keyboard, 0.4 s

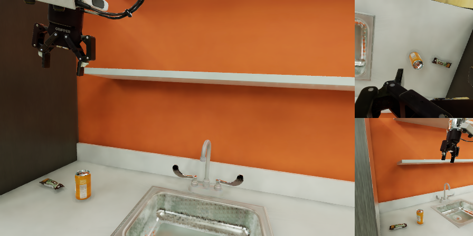R -299 -21 531, -17 98 13, -98 -18 4, 87. Camera 453, 1 16 99, 100 -5 0

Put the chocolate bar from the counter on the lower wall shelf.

> a26 f38 w35 i1 q5
